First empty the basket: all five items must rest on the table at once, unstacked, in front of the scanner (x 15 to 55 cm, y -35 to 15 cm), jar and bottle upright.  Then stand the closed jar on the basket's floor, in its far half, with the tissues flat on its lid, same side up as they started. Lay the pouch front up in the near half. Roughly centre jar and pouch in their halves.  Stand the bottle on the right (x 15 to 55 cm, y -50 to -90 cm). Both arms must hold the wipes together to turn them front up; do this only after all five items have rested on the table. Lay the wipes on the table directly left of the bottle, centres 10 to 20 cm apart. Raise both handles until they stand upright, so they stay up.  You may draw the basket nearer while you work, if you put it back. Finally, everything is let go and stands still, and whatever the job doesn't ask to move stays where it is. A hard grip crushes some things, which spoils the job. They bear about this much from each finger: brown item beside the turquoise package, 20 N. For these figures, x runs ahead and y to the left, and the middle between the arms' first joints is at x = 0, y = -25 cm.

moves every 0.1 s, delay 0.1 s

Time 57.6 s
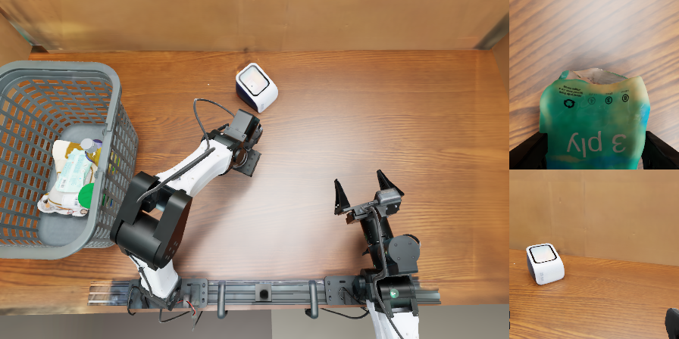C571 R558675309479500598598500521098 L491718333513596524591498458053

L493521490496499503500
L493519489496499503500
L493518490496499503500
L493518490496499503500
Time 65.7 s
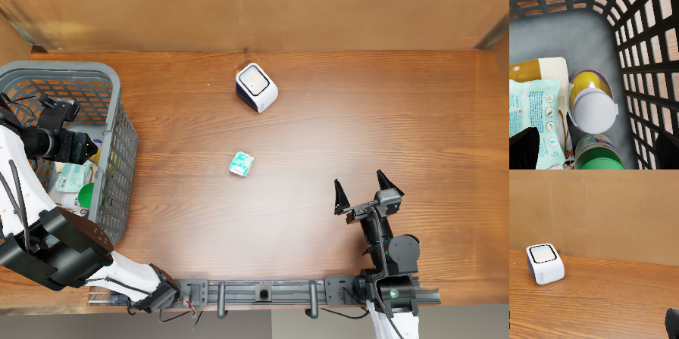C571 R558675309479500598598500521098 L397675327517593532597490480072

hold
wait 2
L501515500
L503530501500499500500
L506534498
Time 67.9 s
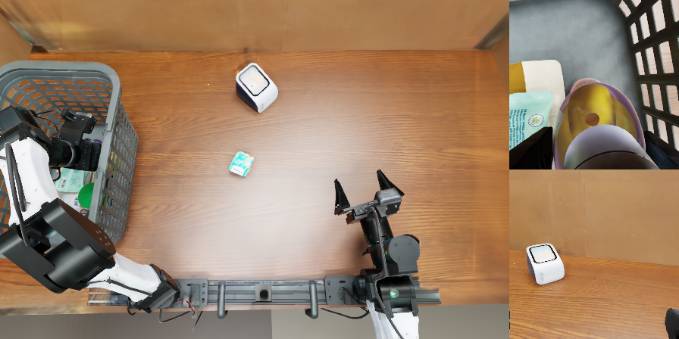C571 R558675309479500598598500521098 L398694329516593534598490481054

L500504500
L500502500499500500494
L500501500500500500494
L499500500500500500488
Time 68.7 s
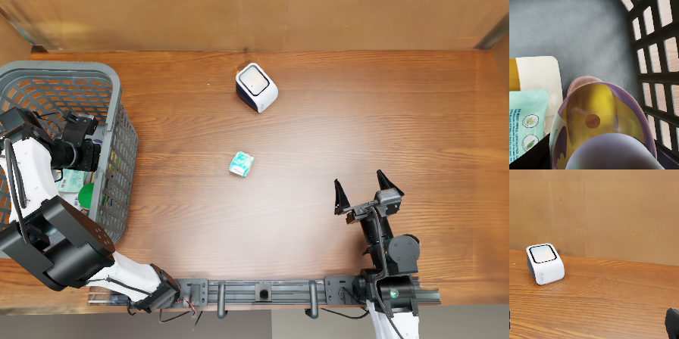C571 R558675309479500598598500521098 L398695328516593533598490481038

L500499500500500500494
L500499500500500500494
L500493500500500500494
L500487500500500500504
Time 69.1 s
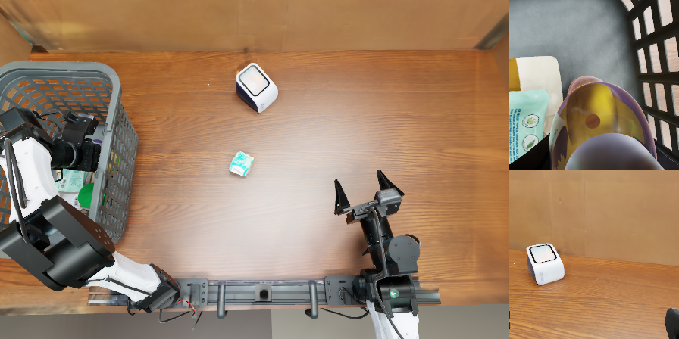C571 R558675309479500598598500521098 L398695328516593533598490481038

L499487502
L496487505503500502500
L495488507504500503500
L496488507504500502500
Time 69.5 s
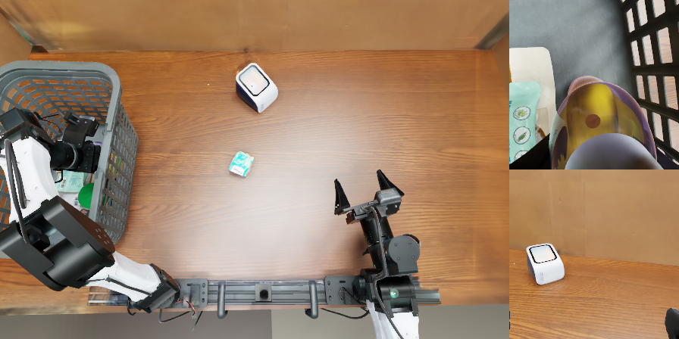C571 R558675309479500598598500521098 L399695327518594530597488482038

L496488507504500502500
L496488507504500502500
L496489506503500502500
L497491504503500502500
L499494502
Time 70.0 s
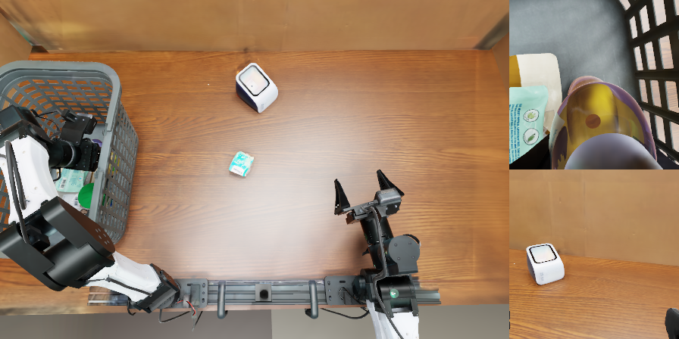C571 R558675309479500598598500521098 L397693328516593532598490481038

L500497501
L500496501
L500497501
L500497501
L501497501
L501497500
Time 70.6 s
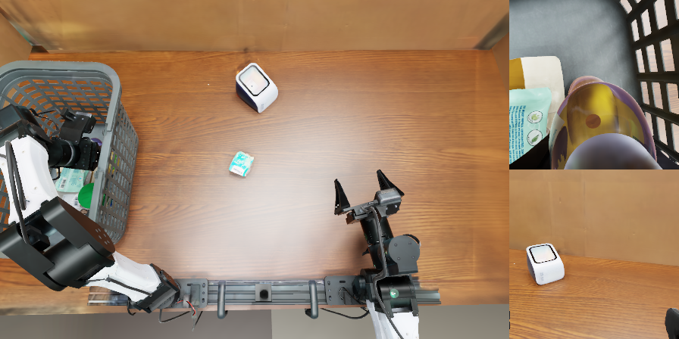C571 R558675309479500598598500521098 L397693328516593532598490481038

L501497500
L501498500
hold
hold
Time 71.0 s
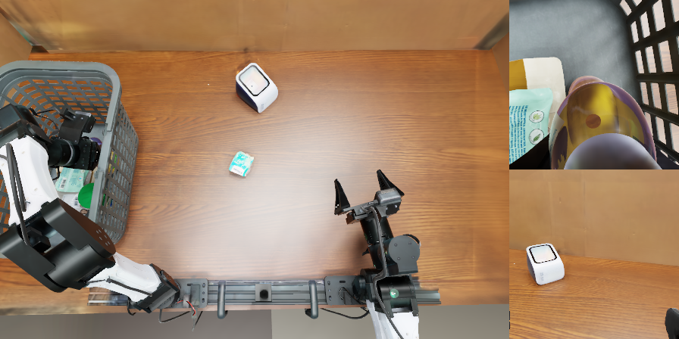C571 R558675309479500598598500521098 L397692329515593533598491481038

hold
L500491499
L501481500
L500458501501501501500
L499440505503501503500
L501431510506501509500
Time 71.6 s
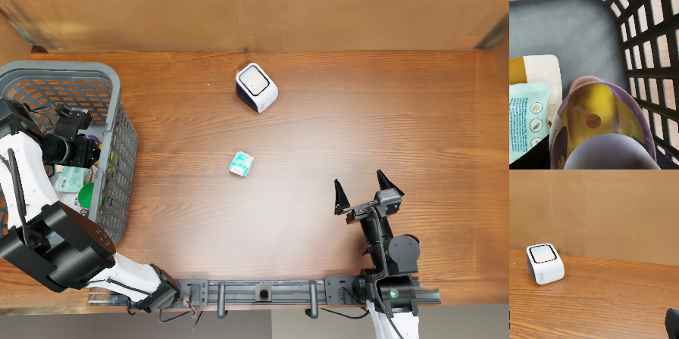C571 R558675309479500598598500521098 L398681328516593532598490481038

L503431513509501514500
L507433513510501517500
L508434511510499520500
L511437511511498520500
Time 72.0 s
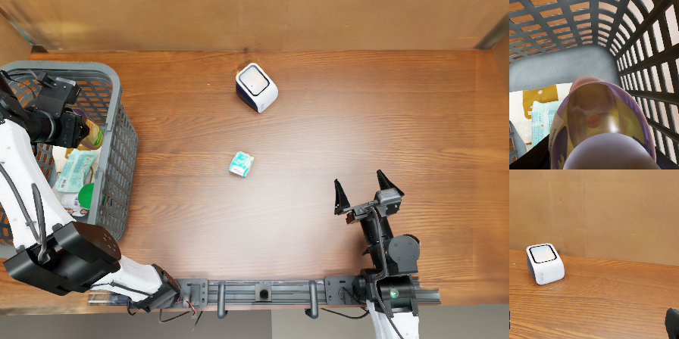C571 R558675309479500598598500521098 L402657334503589545597509477038

L514439511512497520500
L517441511513497518500
L519442513515496517500
L526448514515496512500
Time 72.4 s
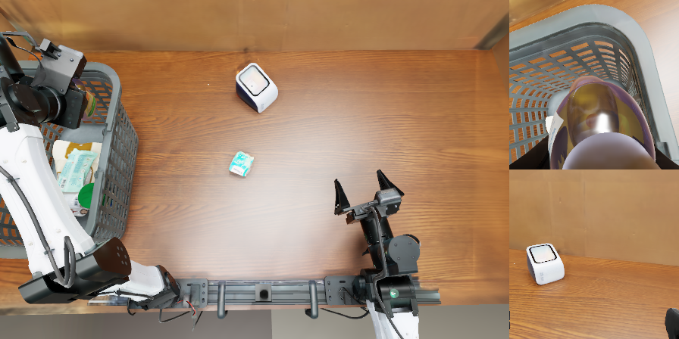C571 R558675309479500598598500521098 L411636339489579560593530477038

L533454514514496508500
L534471513509497502500
L531484512506497499500
L529493512503497497500
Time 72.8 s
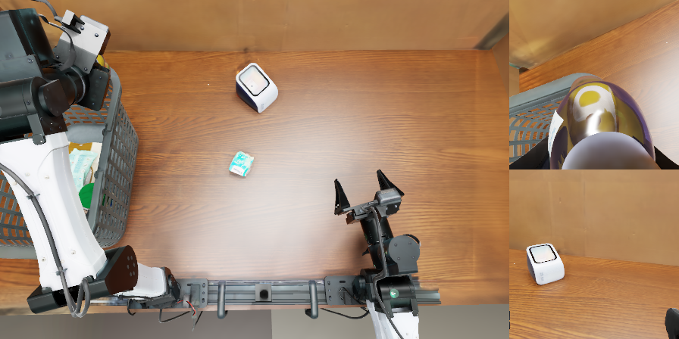C571 R558675309479500598598500521098 L427624344490570571591536478038

L517498509501496498500
L517504510499496497500
L520513512496496496500
L528519514494498494500
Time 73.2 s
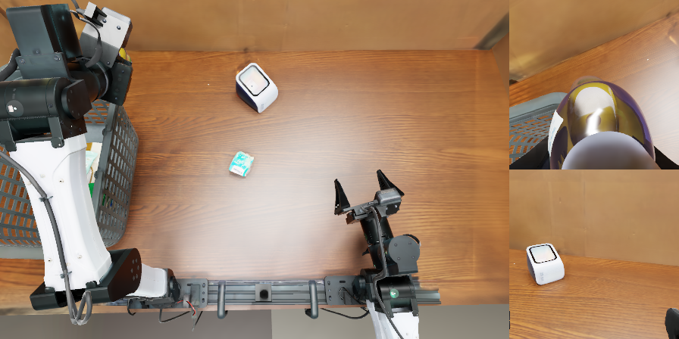C571 R558675309479500598598500521098 L438622345495569572592532477038

L519519514494497496500
L518523514493496496500
L522525515492496496500
L528529515490497495500
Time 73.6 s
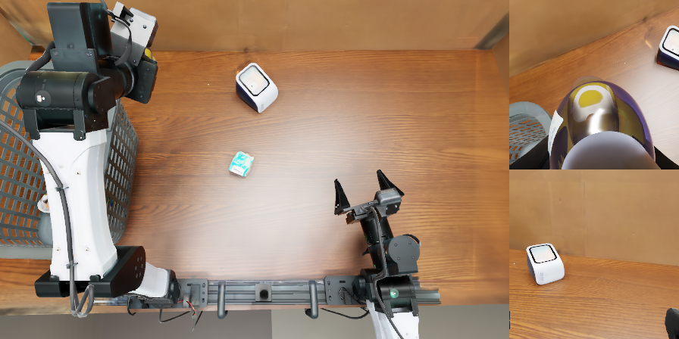C571 R558675309479500598598500521098 L449626347502572569593524473038

L518526514491497497500
L518526514492496497500
L521526513492496497500
L529530513491497497500
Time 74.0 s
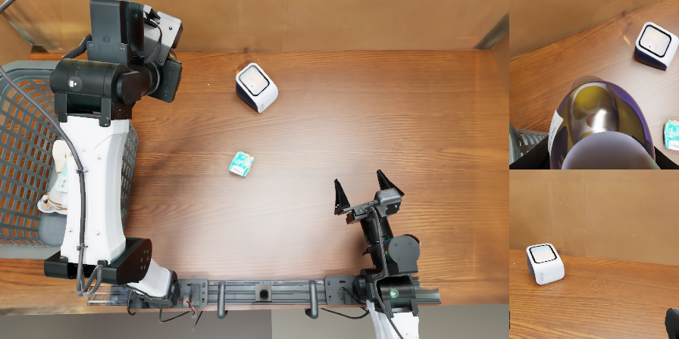C571 R558675309479500598598500521098 L459632348507577564594516470038

L519528512491496499500
L518529512491496499500
L521530512491495499500
L528532513491496499500
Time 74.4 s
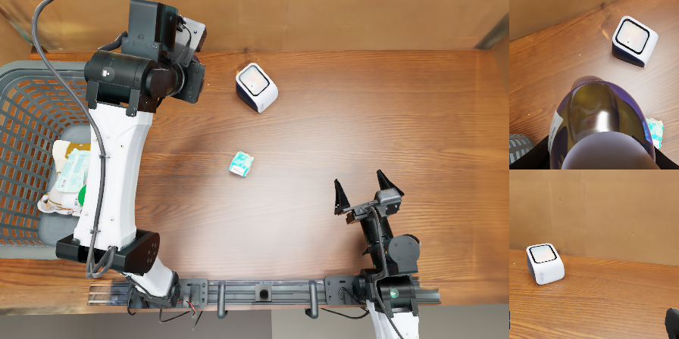C571 R558675309479500598598500521098 L467638349511581558594510468038

L520529512492496500500
L518530511492495500500
L520530510492495500500
L527534511491495500500
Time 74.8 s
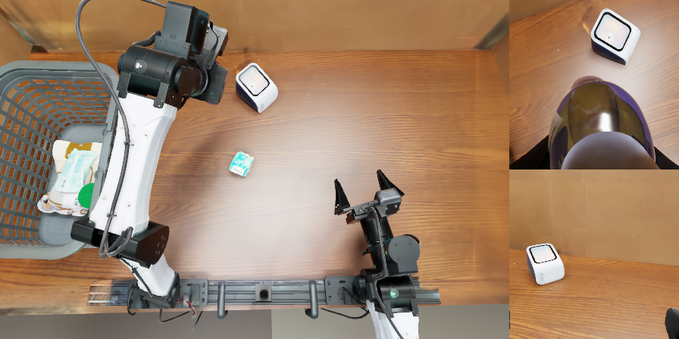C571 R558675309479500598598500521098 L478645350515585551595503468038

L520531511493495501500
L519533510493495502500
L520533510493494502500
L527540511492494502500
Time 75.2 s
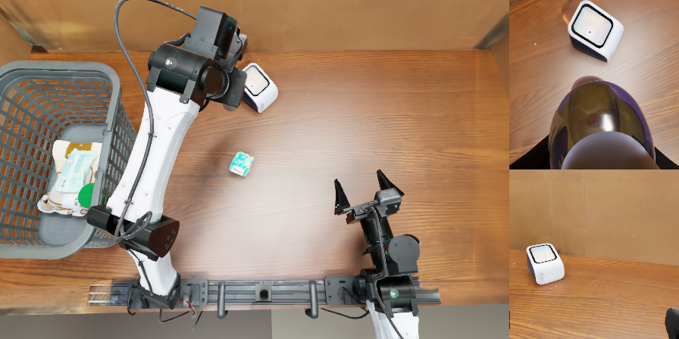C571 R558675309479500598598500521098 L487651351517587546595498469038

L520536512493495503500
L519534511494494502500
L520532511496494502500
L526535511495494502500
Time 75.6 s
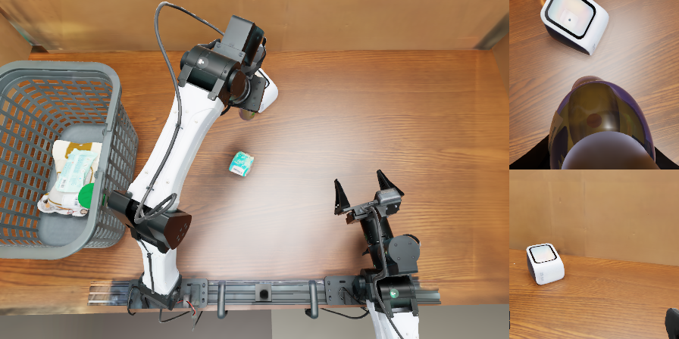C571 R558675309479500598598500521098 L497659351518590540596494471038

L519533509495495503500
L517537510495494503500
L518537510496494503500
L523543509495494503500
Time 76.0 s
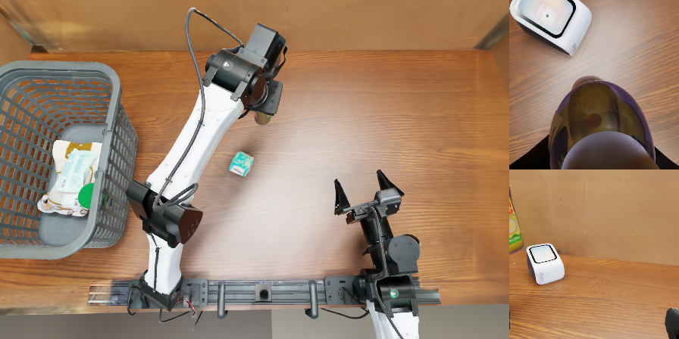C571 R558675309479500598598500521098 L505666352519590538596491473037

L517542507495495505500
L514546507495494505500
L511547508496494505500
L512556506495494505500
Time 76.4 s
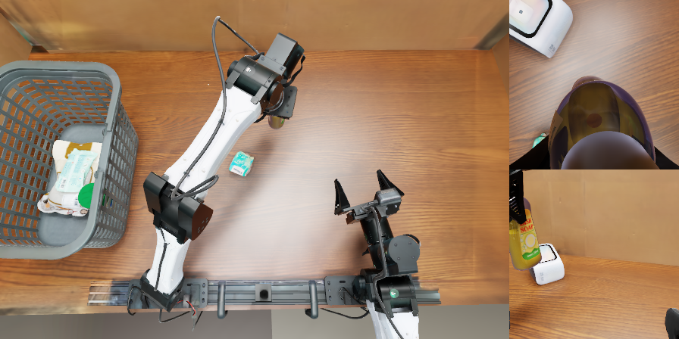C571 R558675309479500598598500521098 L514672353521590537596488476037

L507555503493495507500
L500558501494496508500
L495554502496496507500
L491552501496496508500
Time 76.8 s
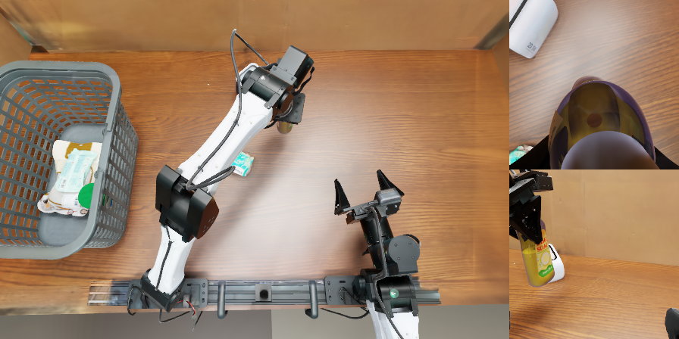C571 R558675309479500598598500521098 L519685354521591535597487478037

L490543499496497508500
L491531500498497507500
L491531500498498507500
L491531500498498507500
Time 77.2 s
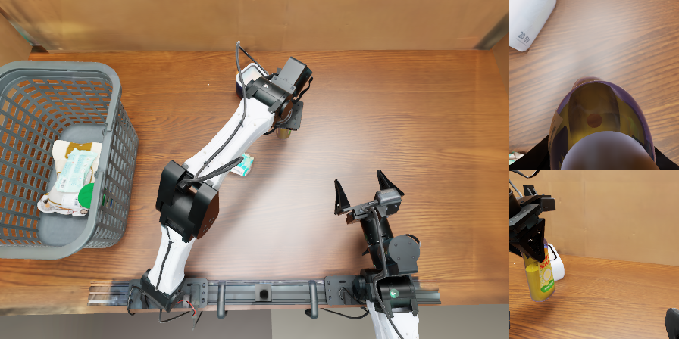C571 R558675309479500598598500521098 L519691354519592534597487479037

L490530500498498507500
L490528500498498507500
L490527500498498507500
L490528500499498506500
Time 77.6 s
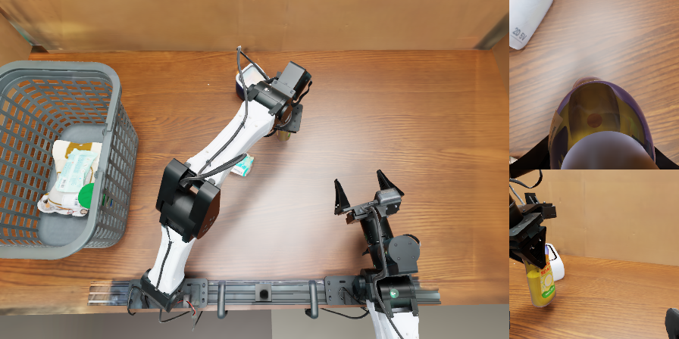C571 R558675309479500598598500521098 L519694354519592533597487479037

L490527500498498507500
L489526498498498507500
L489523499498498507500
L489522499498498507500
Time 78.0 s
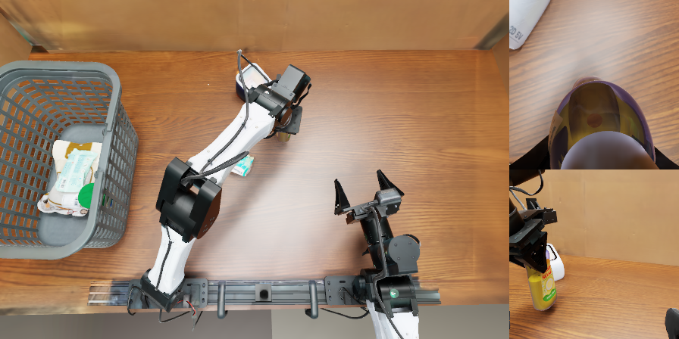C571 R558675309479500598598500521098 L519697354519592534597487479037

L489520499498498507500
L490519499498498507500
L490519499498498507500
L490519499498498507500
L490519499498498506500
L491519499498498506500
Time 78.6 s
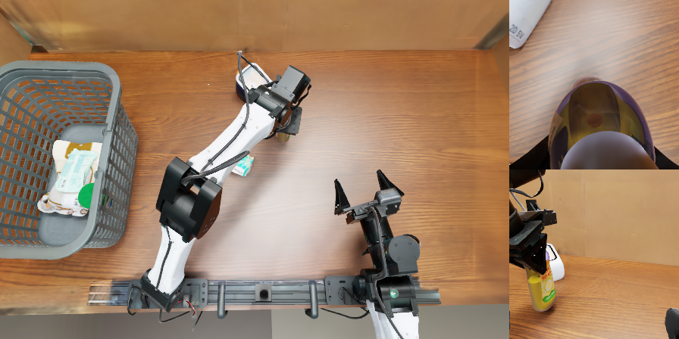C571 R558675309479500598598500521098 L518698354518592534597489480037

L493516499498499505500
L496511500499499503500
L498506500
L499502500
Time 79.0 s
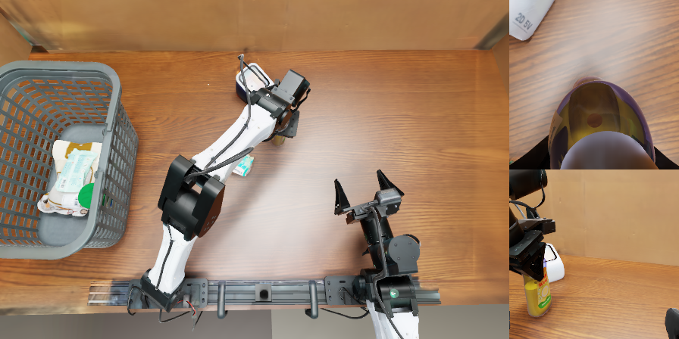C571 R558675309479500598598500521098 L516702353513594533598493481037

hold
hold
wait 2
L500500500500500499533
L500500500500500499533
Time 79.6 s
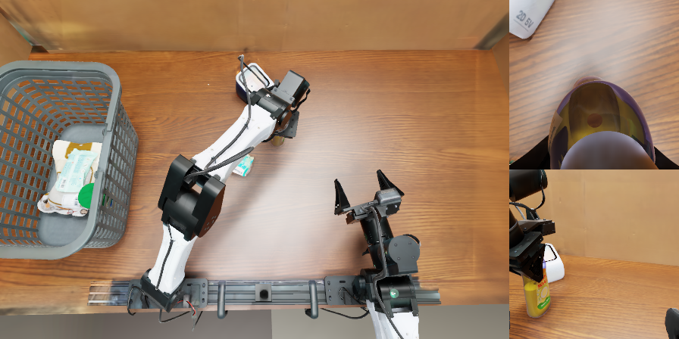C571 R558675309479500598598500521098 L516702354513593533598493481052

L500501499499500500517
hold
hold
hold
L499477493
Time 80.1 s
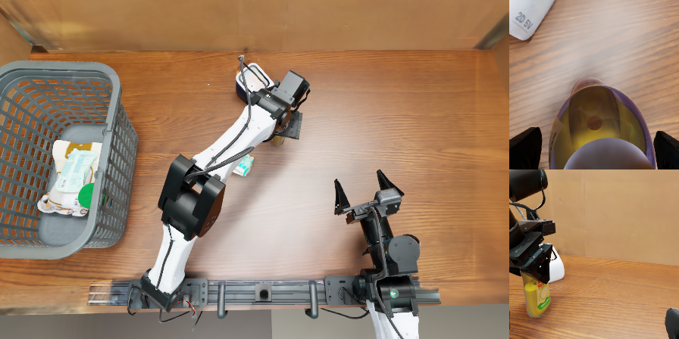C571 R558675309479500598598500521098 L516702354513594533598493481069

L498454488
L498431489503500497500
L498415491507499495500
L483415490508495494500
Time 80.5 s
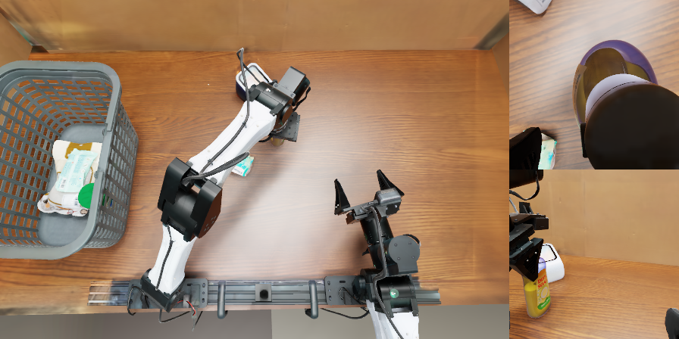C571 R558675309479500598598500521098 L512692347508596525598497482069

L470420490508492494500
L463436491506490495500
L460448497506488496500
L461457497505489497500
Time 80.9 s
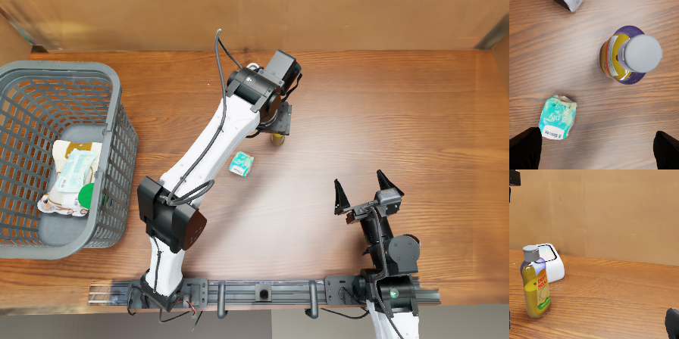C571 R558675309479500598598500521098 L502675343508596528599495491069

L473466498505492497500
L472466497505492497500
L467466495505490498500
L460464493505489498500
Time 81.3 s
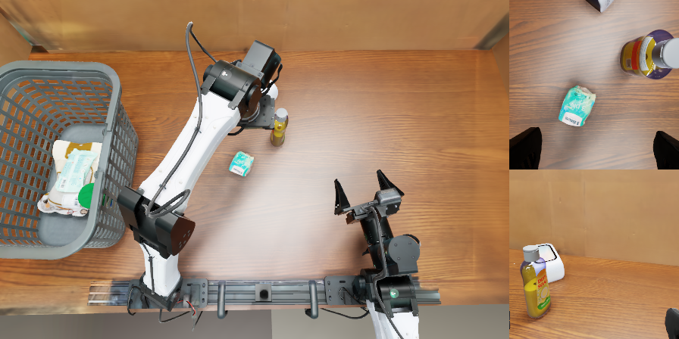C571 R558675309479500598598500521098 L493669341506596527600494499069

L469468495506491498500
L468470494506491498500
L464474491504490499500
L456475489504487500500
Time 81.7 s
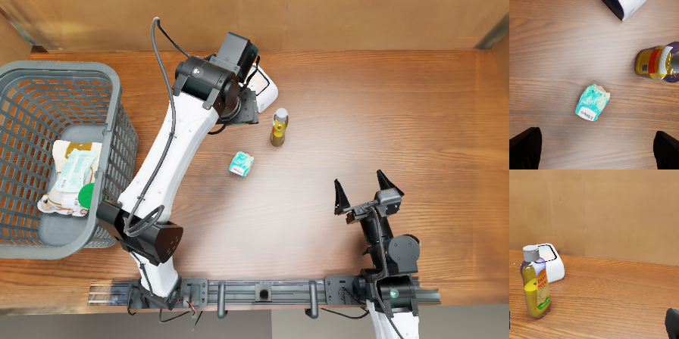C571 R558675309479500598598500521098 L483662340504595531599492509069

L466479491504490500500
L467479490504490500500
L464480488503489500500
L457479487504486500500
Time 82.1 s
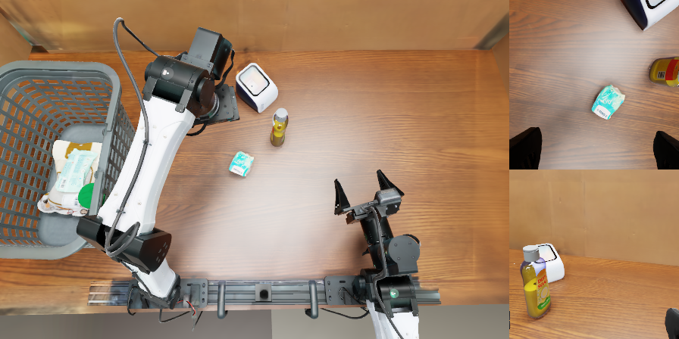C571 R558675309479500598598500521098 L473657338501595533598492520069

L467481489505489500500
L467481488505489500500
L463482486504488501500
L456480485504485501500
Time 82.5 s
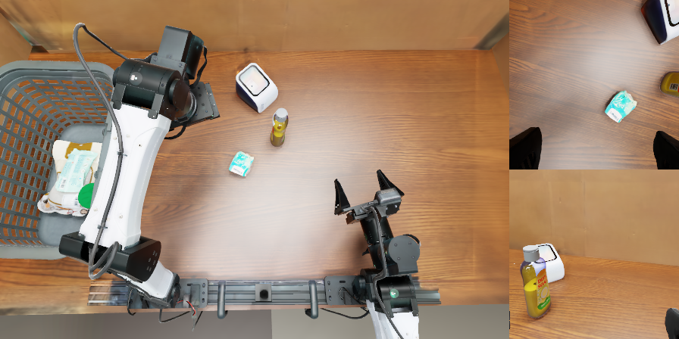C571 R558675309479500598598500521098 L462652336498593536594490532069

L467483488504489501500
L467483487505488501500
L464483486506487501500
L457481483506484501500
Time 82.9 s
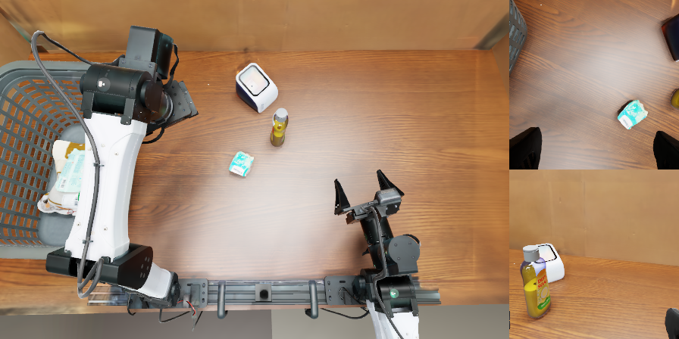C571 R558675309479500598598500521098 L451648333493592538589489544069

L469484486505488501500
L469486485504488501500
L465488484504486501500
L460487483505484501500
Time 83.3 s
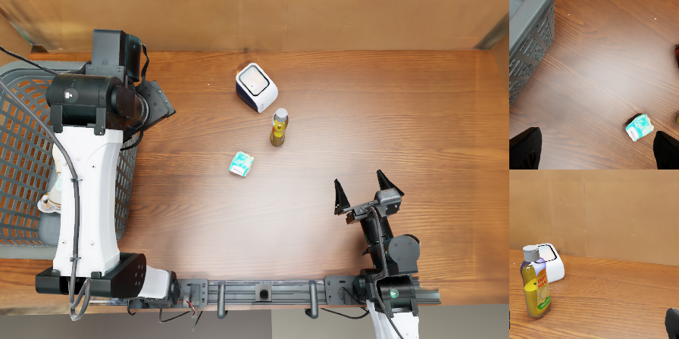C571 R558675309479500598598500521098 L442645331489591540583487554069

L459488480505482500500
L458490479504481500500
L464493482503483500500
L464497482502483499519
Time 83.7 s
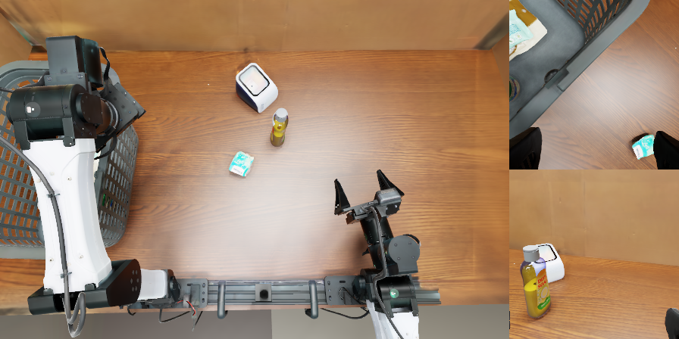C571 R558675309479500598598500521098 L427642326481590540569483570069

L463501479501481499519
L469501481501484499508
L470503481501483498500
L468507480501481497500
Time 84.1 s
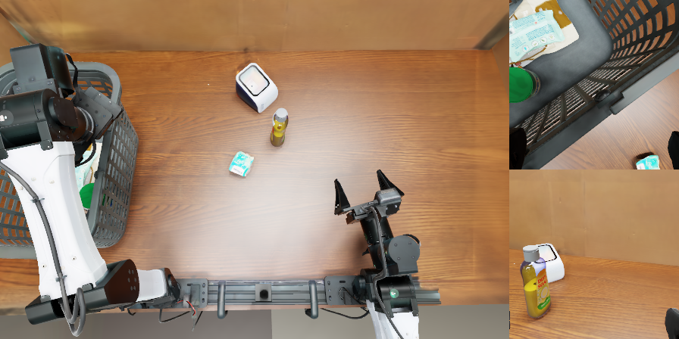C571 R558675309479500598598500521098 L416644321476591535555483582087

L473506483501484497500
L476511483500485496500
L475515483499484494500
L478515484498486494500
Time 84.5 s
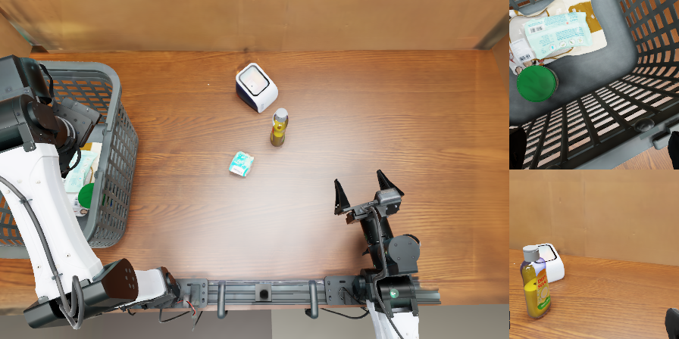C571 R558675309479500598598500521098 L406649316474593527537484591087

L481519485497487493500
L483528485495487492500
L483531486494488492500
L485534487494489491500
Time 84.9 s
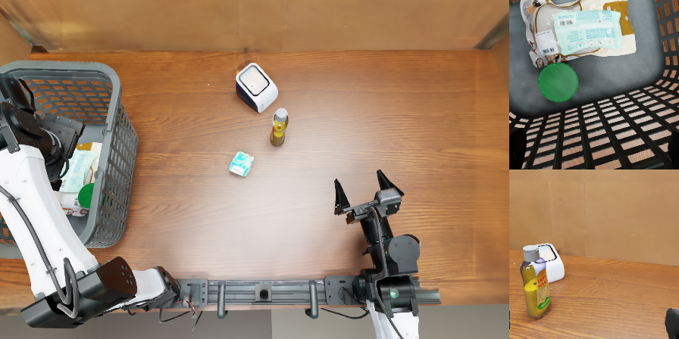C571 R558675309479500598598500521098 L399656310477596517522488597087

L486536487494490491500
L487540485493489490500
L492528490495493493500
L495529492496494494500
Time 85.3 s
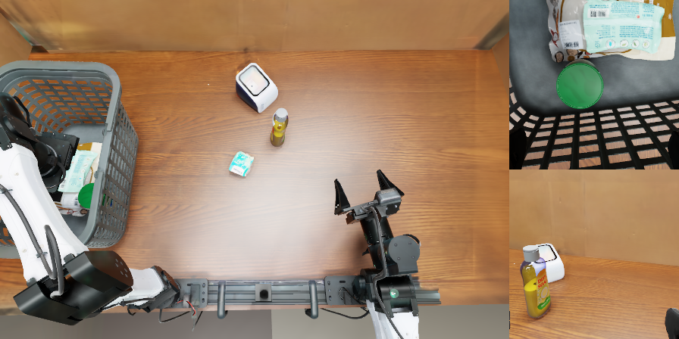C571 R558675309479500598598500521098 L395668305484598506511495599087

L495533492496495494500
L495538489495494493500
L496530491495495494500
L498526495497497496500
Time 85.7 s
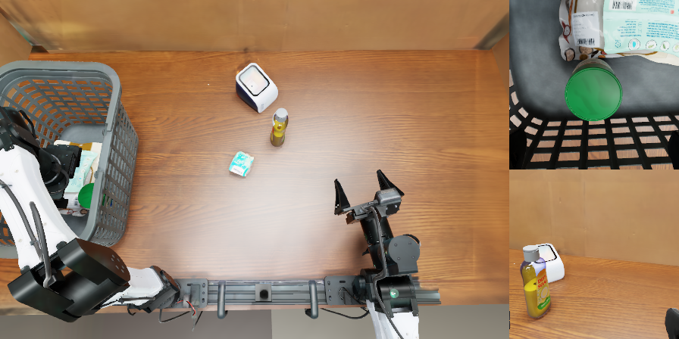C571 R558675309479500598598500521098 L393678303489599500505500600087

L499523498
L500522497
L500519496
L500515497
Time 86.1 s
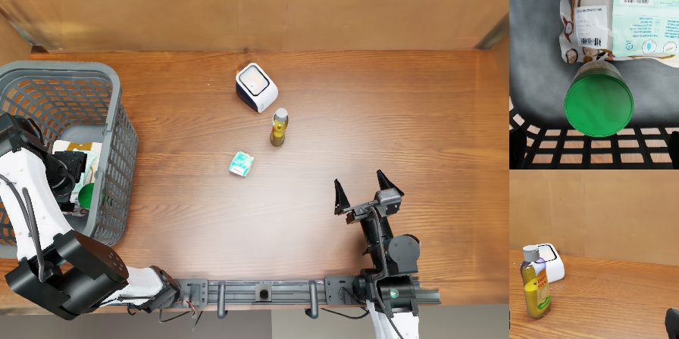C571 R558675309479500598598500521098 L393685303490599499505501600087

L500512497
L500510498500499498500
L500510498
L500511498
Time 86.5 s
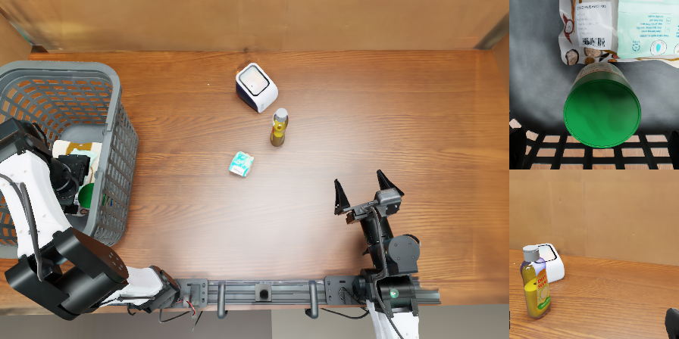C571 R558675309479500598598500521098 L393688302490599499504501600087

L500511498
L500508498
L500505498
L500505498
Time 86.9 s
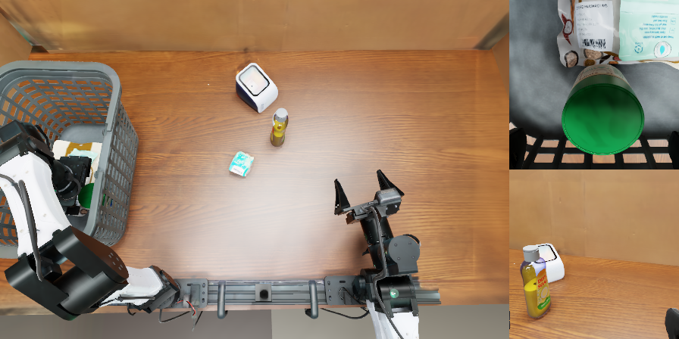C571 R558675309479500598598500521098 L393690302490600499504501600087

L500504498
L500504498
L500503499
hold
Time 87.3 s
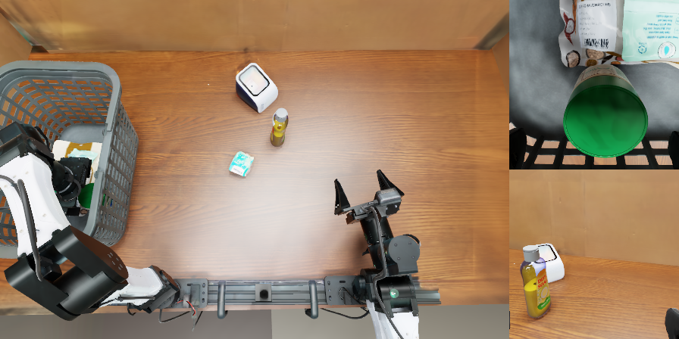C571 R558675309479500598598500521098 L393691302491600499503501600087

hold
hold
L504512503
L509523507
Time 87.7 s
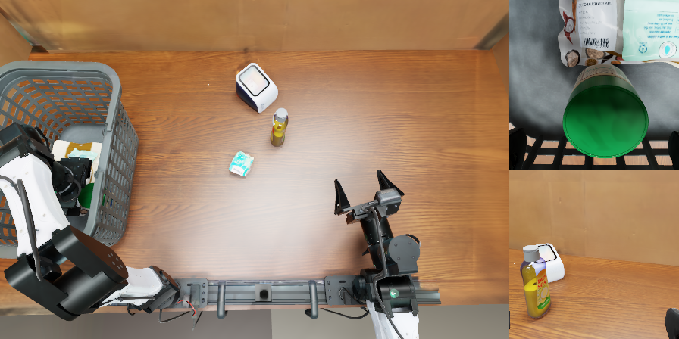C571 R558675309479500598598500521098 L392692302491600500503500600087

L510519504
L508519502
L503518503
L503520502
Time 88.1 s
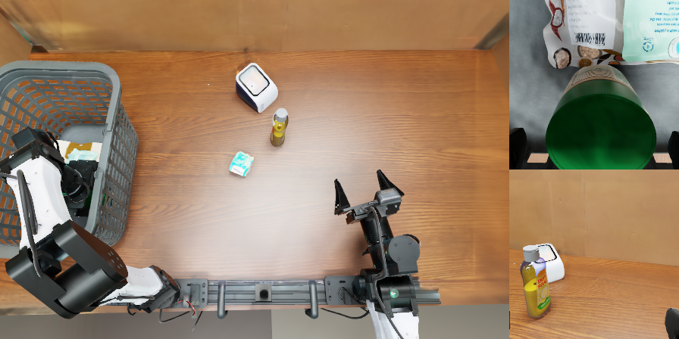C571 R558675309479500598598500521098 L394699303491600500503500600087

L504514501
L504511500
L503510502
L503510502
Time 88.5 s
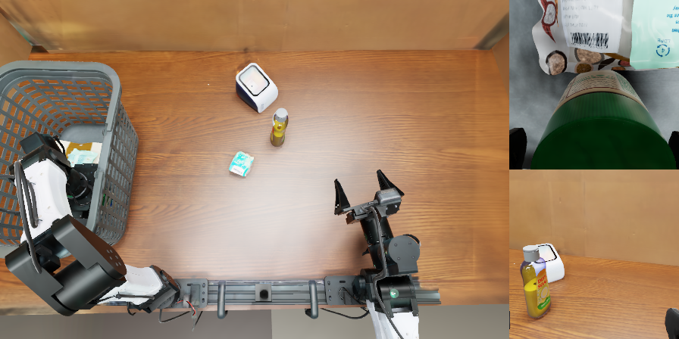C571 R558675309479500598598500521098 L394704303492600500503500600087

L503506501499500500494
L503502501499500500494
L502500502500500501492
L502500502500500501494
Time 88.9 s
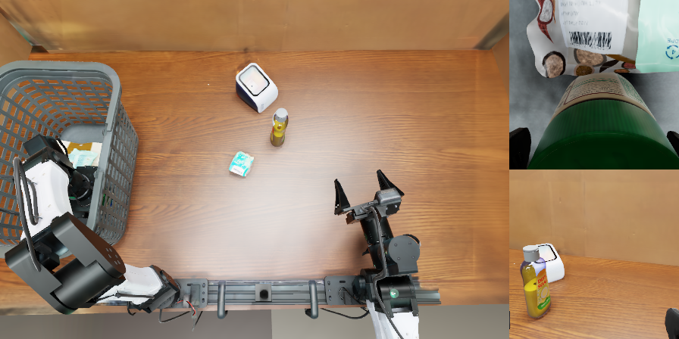C571 R558675309479500598598500521098 L394706302492600499502501600080

L502500502
L502499502
L502499502
hold
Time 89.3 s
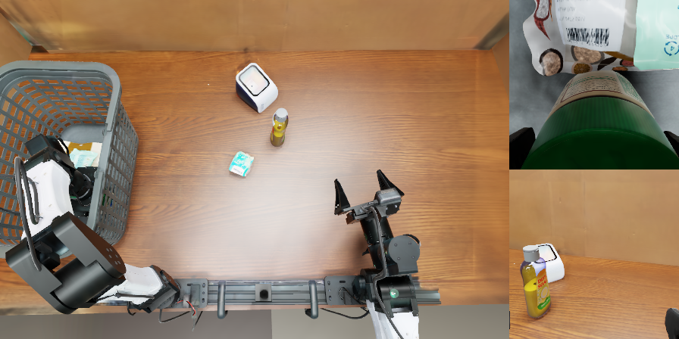C571 R558675309479500598598500521098 L395706303492600499503501600077

L500499500500500500494
L499499499499500500494
L499499499499500500488
L499499499500500501488
